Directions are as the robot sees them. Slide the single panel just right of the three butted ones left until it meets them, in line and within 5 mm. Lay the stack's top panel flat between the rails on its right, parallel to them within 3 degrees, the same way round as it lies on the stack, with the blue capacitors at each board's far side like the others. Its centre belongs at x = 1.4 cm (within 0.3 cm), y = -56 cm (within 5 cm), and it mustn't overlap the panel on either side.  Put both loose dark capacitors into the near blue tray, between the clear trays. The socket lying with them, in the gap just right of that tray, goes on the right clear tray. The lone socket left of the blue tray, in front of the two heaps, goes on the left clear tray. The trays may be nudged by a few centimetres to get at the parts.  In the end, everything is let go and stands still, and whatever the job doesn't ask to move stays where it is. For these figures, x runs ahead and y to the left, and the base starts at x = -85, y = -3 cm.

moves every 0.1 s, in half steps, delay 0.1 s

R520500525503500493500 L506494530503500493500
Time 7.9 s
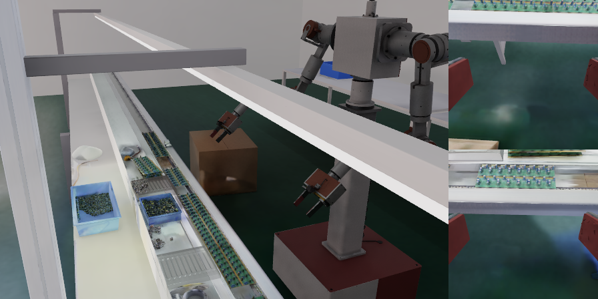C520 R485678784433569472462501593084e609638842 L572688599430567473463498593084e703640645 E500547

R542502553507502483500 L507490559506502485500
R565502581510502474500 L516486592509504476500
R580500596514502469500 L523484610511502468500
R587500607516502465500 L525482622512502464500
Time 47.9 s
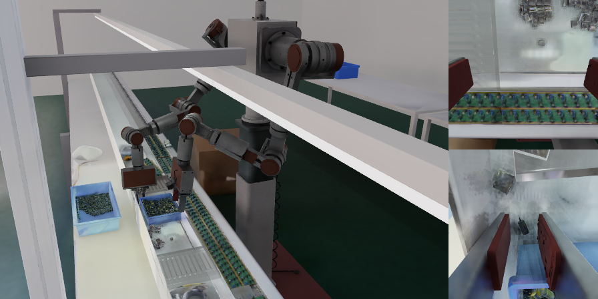C520 R403718673499600499595501532020e460625730 L456679593486599496466499594084e541637592 E500547

hold
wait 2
R500502500
R500506500
R501508498
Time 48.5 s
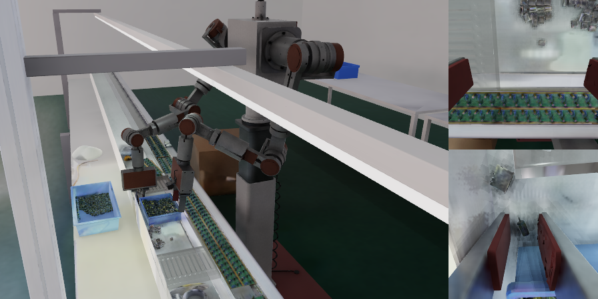C520 R403719672499600499595501532020e459624730 L456679593486599496466499594084e541637592 E500547

R501508498
R501504498500498500480
R500500500500498500481
hold
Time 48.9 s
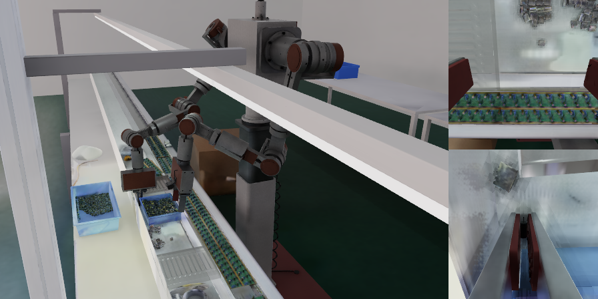C520 R402720672499600499595501532004e459624729 L456679593486599496467499594084e541637592 E500547

hold
hold
R499488508
R498474516501502498496
R503456510
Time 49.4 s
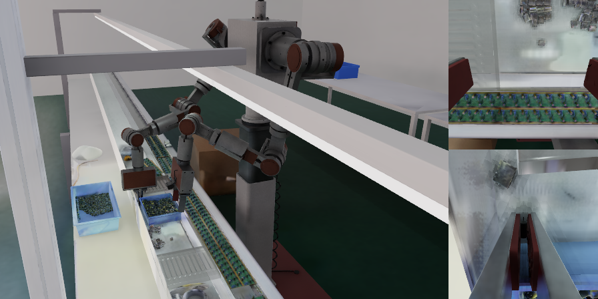C520 R403718672499600499594501533004e460624730 L456679593486599496467499594084e541637592 E500547

R500440506
R499450502
R499462502
R501480503
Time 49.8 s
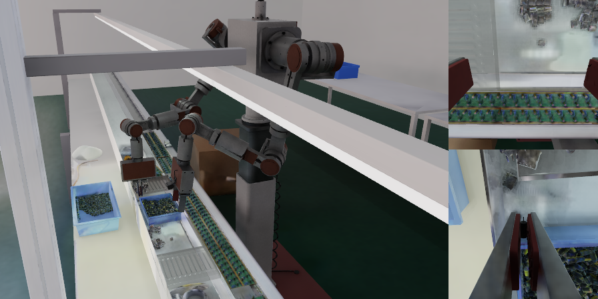C520 R403707673500600499594500533004e460625732 L456679593486599496467499594084e541637592 E500547

R500496500
hold
hold
hold
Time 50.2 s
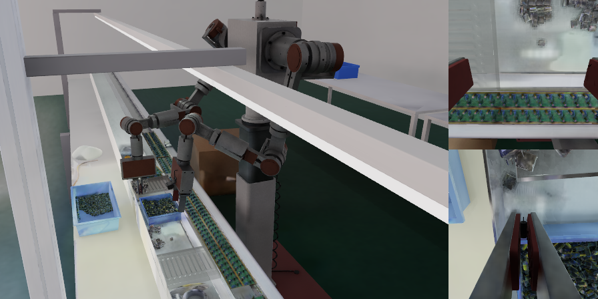C520 R403706674500600499594500533004e461626732 L456679593486599496467499594084e541637592 E500547

hold
R528500483
R553498463
R572500453
R579502452
R558518467
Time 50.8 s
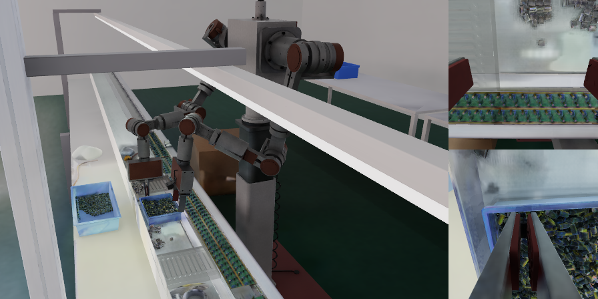C520 R414706667500600499595500532004e466627729 L455679593486599496467499594084e541637592 E500547

R531532482
R510530491
R498522493e485498505
R497512497e486500508
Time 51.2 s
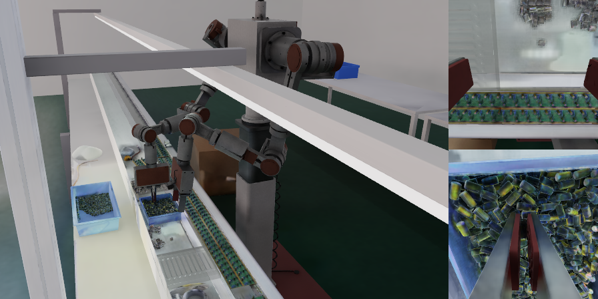C520 R420711663500600499595500532004e471627727 L456679593486599496467499594084e541637592 E500547

R497502501
R499500502499500502514
R500500500499498502511
hold
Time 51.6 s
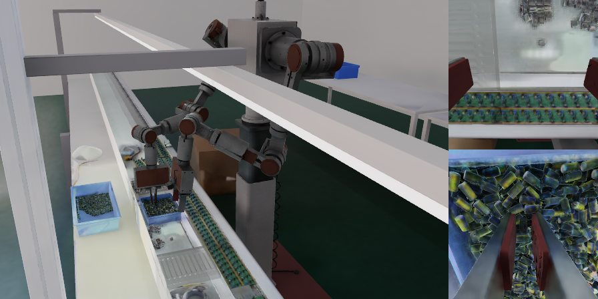C520 R420712662500600499595501533014e469627728 L456679593486599496466499594084e541637592 E500547

hold
hold
hold
hold
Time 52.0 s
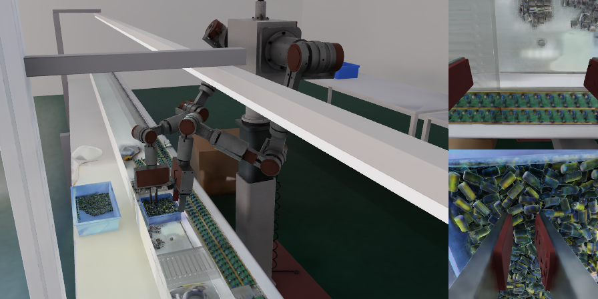C520 R420712662500600499595501533016e469627728 L456679593486599496466499594084e541637592 E500547

hold
hold
hold
R500476506501502498500
R500454511
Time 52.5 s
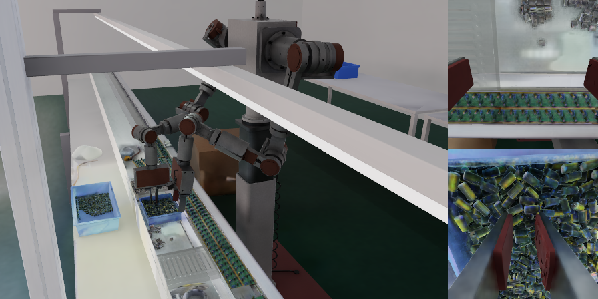C520 R420711662500600499594501533016e469627728 L456679593486599496466499594084e541637592 E500547

R484452513
R471458514
R447480531
R429496545
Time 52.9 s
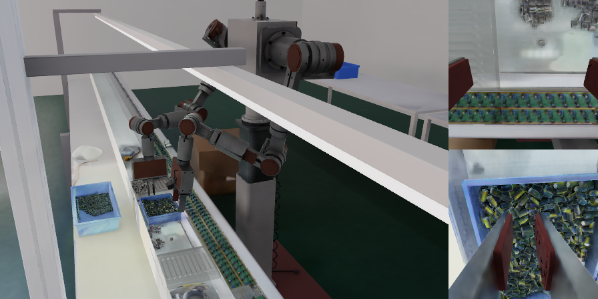C520 R416703666500600499595500533016e467627730 L456679593486599496466499594084e541637592 E500547

R433504545499502502492
R443506536499500502492e460494525
R463520524500500500490e470492516
R477530515500500500493
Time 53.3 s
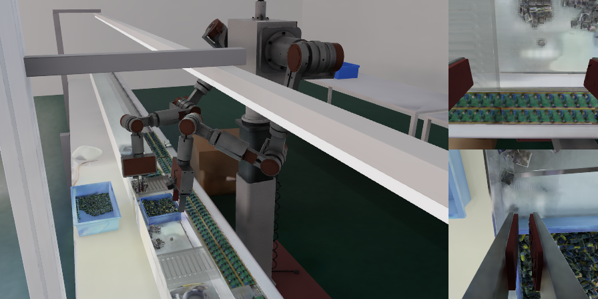C520 R403704674500600499595501532003e459626734 L456679593486599496466499594084e541637592 E500547

R491518505
hold
hold
hold
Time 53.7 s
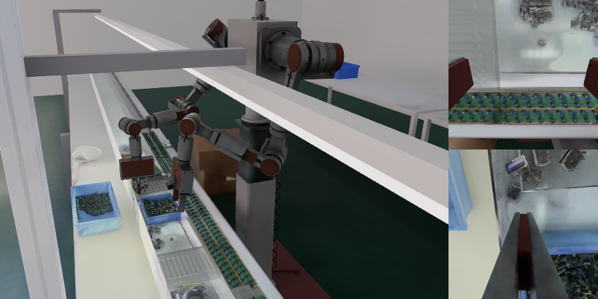C520 R401707676500600499595500532000e457626735 L456679593486599496466499594084e541637592 E500547

R502510494
R504522489
R501526496
R498526506
R498526506
